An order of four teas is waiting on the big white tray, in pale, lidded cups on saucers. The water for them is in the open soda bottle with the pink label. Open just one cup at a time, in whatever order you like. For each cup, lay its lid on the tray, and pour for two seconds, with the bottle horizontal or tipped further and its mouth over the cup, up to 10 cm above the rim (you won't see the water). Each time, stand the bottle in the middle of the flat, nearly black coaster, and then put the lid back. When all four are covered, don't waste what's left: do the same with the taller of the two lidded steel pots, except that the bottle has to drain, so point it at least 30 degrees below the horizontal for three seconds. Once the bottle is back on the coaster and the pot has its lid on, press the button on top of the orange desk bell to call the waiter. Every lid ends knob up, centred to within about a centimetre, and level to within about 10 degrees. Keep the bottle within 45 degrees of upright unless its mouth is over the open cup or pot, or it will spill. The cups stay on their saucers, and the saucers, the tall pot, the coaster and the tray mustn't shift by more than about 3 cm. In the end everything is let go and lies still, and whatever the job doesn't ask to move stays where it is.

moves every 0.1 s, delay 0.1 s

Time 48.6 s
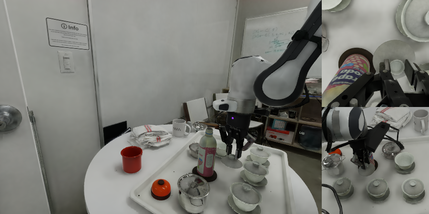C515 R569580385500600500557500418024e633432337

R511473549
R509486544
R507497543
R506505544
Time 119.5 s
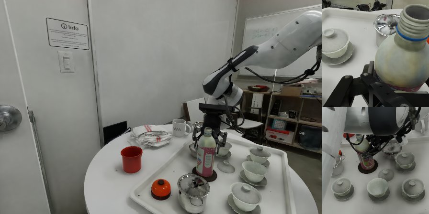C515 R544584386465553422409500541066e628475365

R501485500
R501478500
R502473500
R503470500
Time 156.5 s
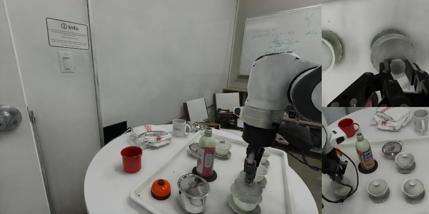C515 R566583349500600500437500423025e628428316

R493497480500484500490
R491495473500478500490
R490493468500474501490
R490492465499472501490
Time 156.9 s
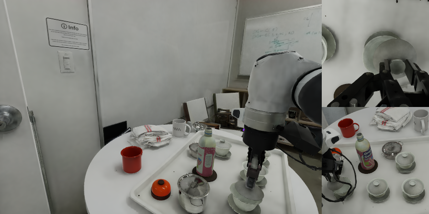C515 R564583343501600501451501413025e628428315

R491493465499471501490
R492495465499470501490
R494501467499470501490
R495505469499470501490
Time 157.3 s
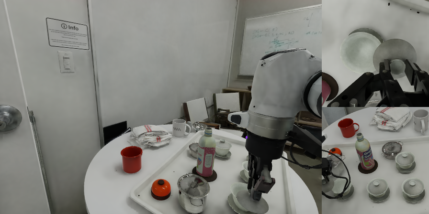C515 R561583334500600500473501404025e628428313

R496513473500470501490
R496521478500469501490
R496530484500470501490
R496535488499470501490
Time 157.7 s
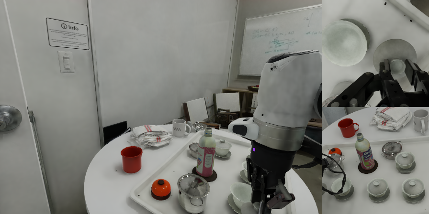C515 R560585326501600501502500400025e626429312

R494529494499479502490
R492527498499483502490
R491525501499487502490
R490523501499488502490
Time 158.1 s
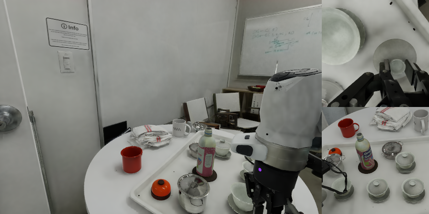C515 R561594323502600501525500403025e621434313

R491522501499490502490
R491516500499493503490
R491514500498495503490
R492512500498496503490
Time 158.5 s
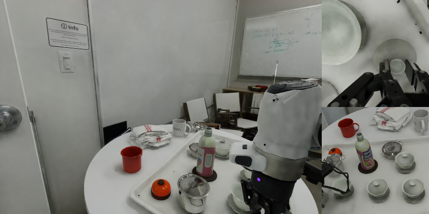C515 R561599323502600501531501405025e618437314

R492512501498496502490
R492513501499496502490
R492514500499496502490
R492513500499497502490
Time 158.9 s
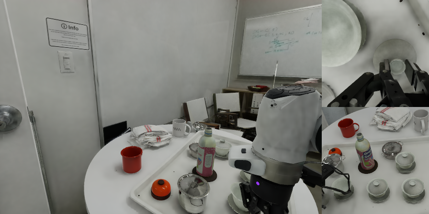C515 R561601323502600501533500406025e617439315

R492510500499497502490
R492507500499498503490
R492504500499498503490
R493503500499498503490
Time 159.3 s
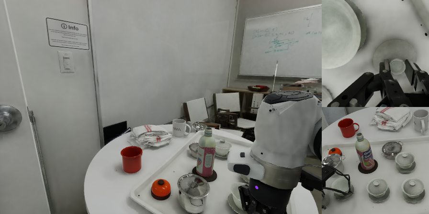C515 R561603323502600501534500406025e615441315

R493503500499498502490
R495503500
R496503500
R498502500
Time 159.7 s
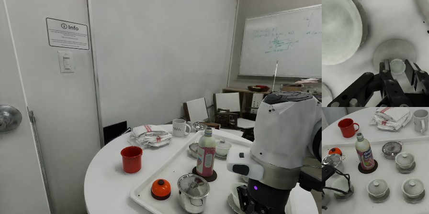C515 R559603323500600500535500406025e615441316

hold
hold
hold
hold
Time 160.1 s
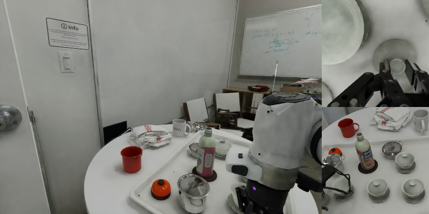C515 R559604323500600500536500407025e614442316

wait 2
R501499500500500500520
R501499500500500500520
R501499500500500500520
R501499500500500500513
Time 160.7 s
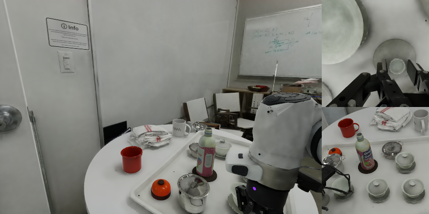C515 R559604323500600500536500407041e615442316

R499489505501499499500
R497480510502499497500
R494470521505496492500
R492462530508494488500
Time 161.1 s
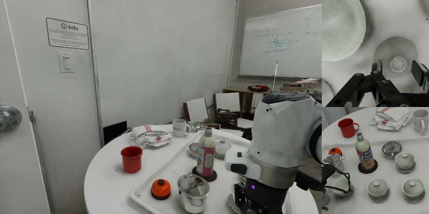C515 R558602325501600501536500407045e615441316

R489458539512491484539
R487459543514489481540
R486463544516488480537
R486468544516488479528
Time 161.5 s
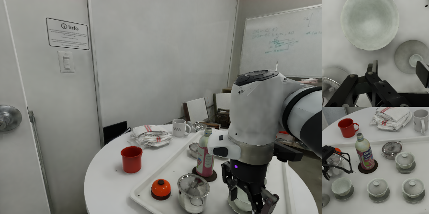C515 R554590336516598512545503411066e617438313

R489478534513491484519
R488483536513491484510
R488487540514490482500
R486488546516489479500
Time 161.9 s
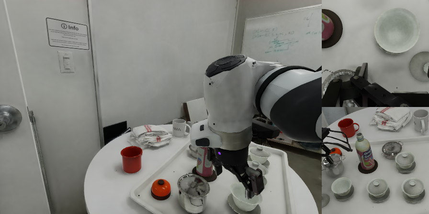C515 R551583344527594522553505415085e616439310

R482488548518488478500
R479489550518488478500
R478490551519488478500
R477490551519488479500
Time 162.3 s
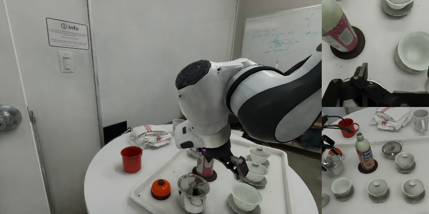C515 R548579358543581540564503424085e609449309

R478490549518489481500
R480491541515491484500
R483491536513492487500
R485490531512493489500
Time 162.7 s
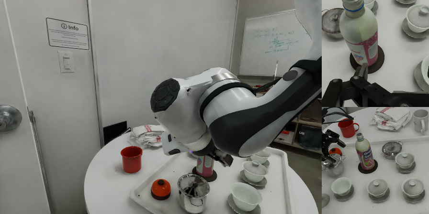C515 R544578368550570552571501430085e604459308

R487489527511494490500
R488488523510495491500
R489489519509496493500
R491490517509497494500
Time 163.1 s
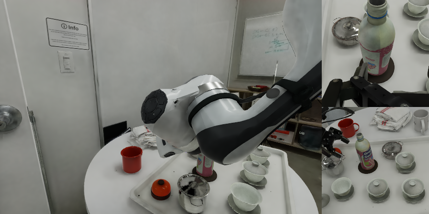C515 R542577374552563558575499434085e601466308

R492490515508497495500
R493490515508497495500
R493490514508497495500
R494490513508498495500
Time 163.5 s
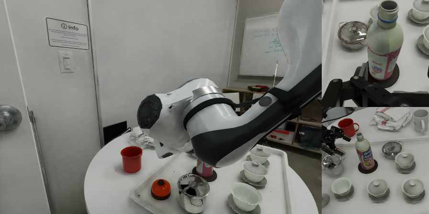C515 R540576378553559561577498436085e600470308

R494491510507498496500
R495491508506499497500
R496491506506499498500
R496491505506499498500
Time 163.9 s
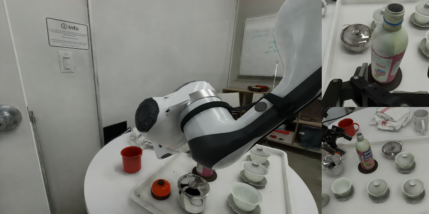C515 R540576379553557562577498436085e599472308

R497491505506499499500
R497491504506499498500
R497492503505500499500
R498495501503500499500
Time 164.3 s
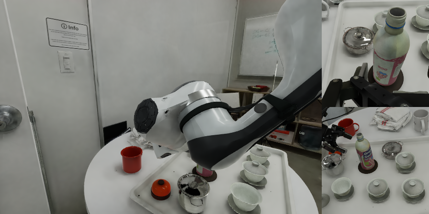C515 R539574380554554565577499437085e599473308

R499498501
hold
hold
hold
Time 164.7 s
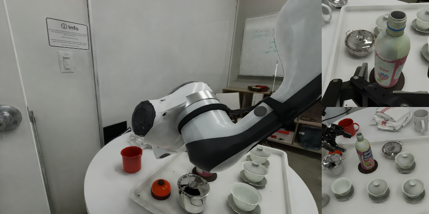C515 R539574381554553566578499437085e599474307

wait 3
R506506507
R511512514
R519520523
R524527531
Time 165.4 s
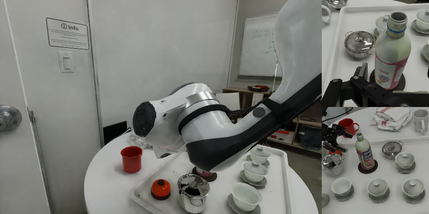C515 R540575383555552566577499436085e599474308

R521524526
R518521521
R515517516
R512514512
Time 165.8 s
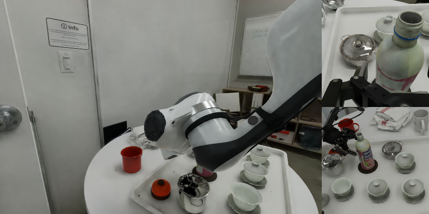C515 R546581391556551565577499436085e599476311

R511513510
R509510507
R506508505
R504506503
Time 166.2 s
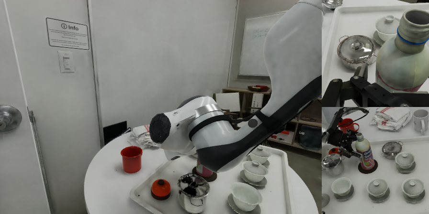C515 R548583393555551565577499436085e599476312

R502505501
R502504501499499502460
R502504501499499502460
R502503500499499502460
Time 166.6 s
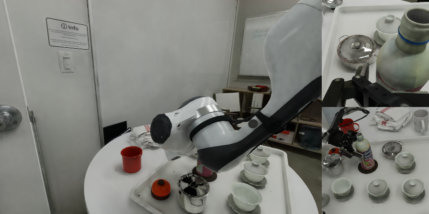C515 R548584394555552566577500436072e599476313

R502500499499499501460
R501498499499500501460
R501497498499500501460
R501494498499500501460
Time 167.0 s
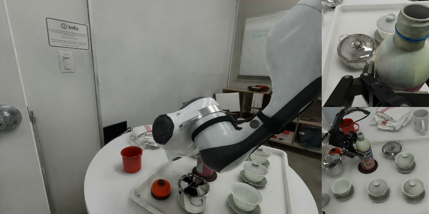C515 R549584394554552566577500437066e599475313

R501491498
R500484498
R500477498
R500471498
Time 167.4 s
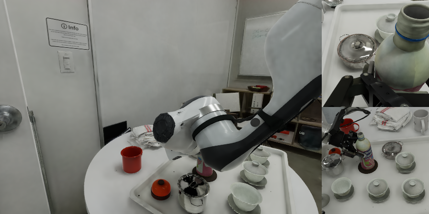C515 R549584394553553566578500437066e599474313

R501468497
R502474497
R504480496
R504486496
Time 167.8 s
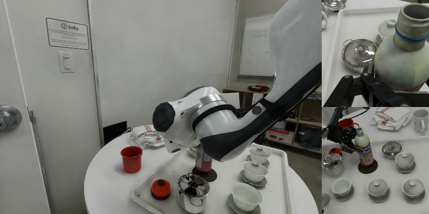C515 R548578394553554565577502436066e600470313

R504490496
R503491496
R502491496
R501491496
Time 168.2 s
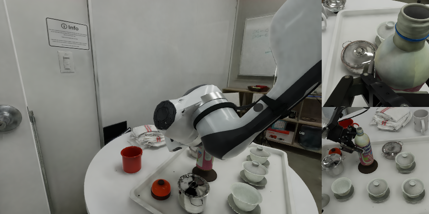C515 R548577394553554565577501437066e601468312

R501492497
R502494499
R502497500
R502499501
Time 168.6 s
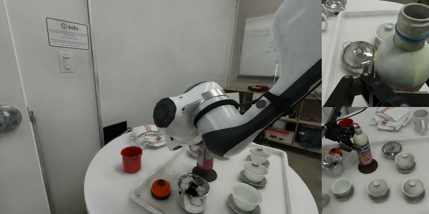C515 R548575393553554566578500437066e601467312

hold
hold
hold
hold
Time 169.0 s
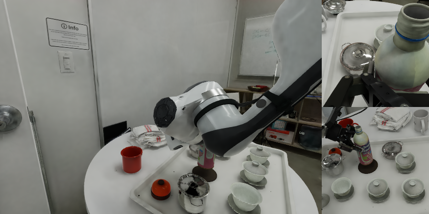C515 R549575393554553565577500437066e601467312

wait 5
R500502495502502502490
R502503489504505504490
R504504481508509509490
R507506473511513512490
R511509466512516515490
R514509463513518516490
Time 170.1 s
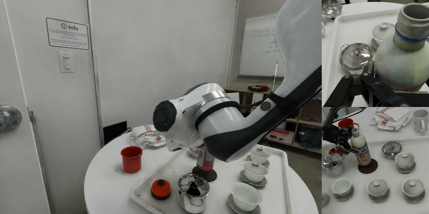C515 R550576388554552565571512431066e601467309

R516509461514518517490
R518508461514519518490
R519506462514519518490
R520505463514519518490
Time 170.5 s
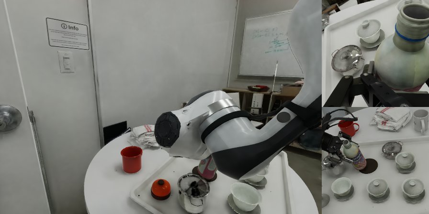C515 R553580377556552564556533424066e601466303

R519504467514519519490
R518504470514519519490
R514505479515517519490
R510507487516514520490
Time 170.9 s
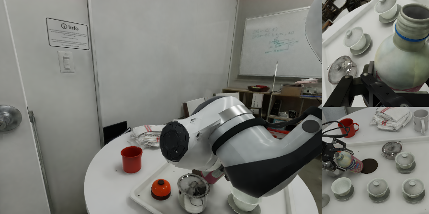C515 R557581369558552563539550423066e601465298

R504506496518510520490
R500506501519506520490
R496503505520503520490
R494502507522501519490
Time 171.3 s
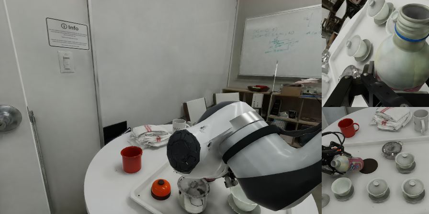C515 R558582367555551566521569430066e602464293

R493501509523500519490
R493502510524499518490
R492502511524499518490
R492501511524498518490
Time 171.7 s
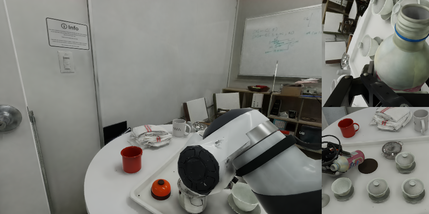C515 R557581369548544576507584447066e603465287

R492497511524498518490
R492493510524498518490
R493490508524498518490
R494488507524498517490
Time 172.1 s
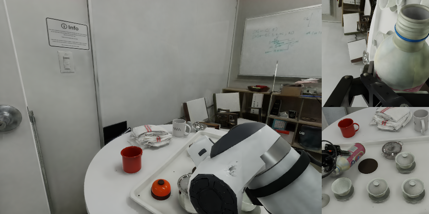C515 R556578371542533585492594468066e603469280

R495489506522498516490
R497490505521498515490
R498492504518499512490
R499494503515499509490
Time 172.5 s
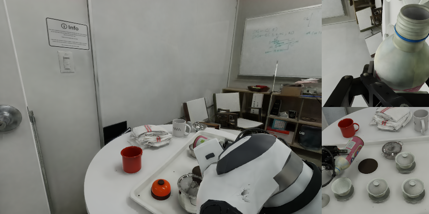C515 R555575371537522590477596486066e604473274

R499496503510499506490
R497498503507499503490
R497499503504499502490
R497499503503499501490
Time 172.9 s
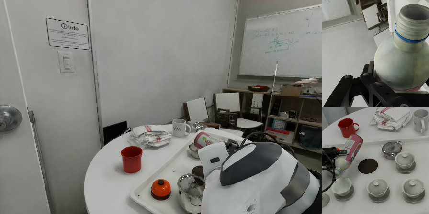C515 R555574371536516592472596494066e605476271

R496500503503499501490
R497501502
R497501501
R497501500
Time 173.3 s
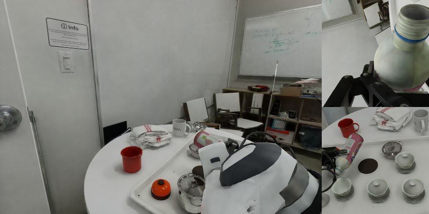C515 R555574372536515592471596496066e605476271

R497501500
hold
hold
hold
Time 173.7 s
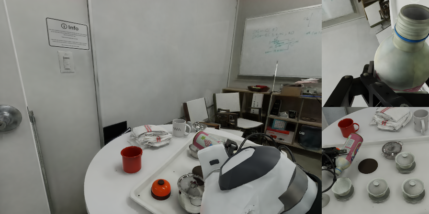C515 R554574372535514593471596497066e605478271

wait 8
R501502501496499498490
R500504502493498495490
R500508502487498491490
R500512502482498488490
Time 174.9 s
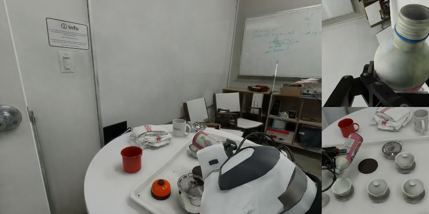C515 R554574372535514593475597495066e604477271

R501516500477498487490
R503519497473500486490
R505519494472500486490
R506517491471501485490
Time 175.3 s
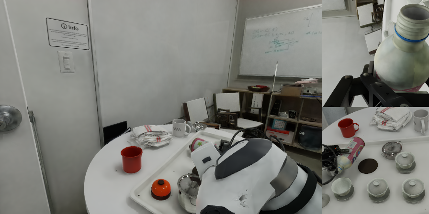C515 R554578373537525590490597477066e603474276

R507514489471501485490
R508511486470502485490
R507509485470502486490
R507507484470502486490
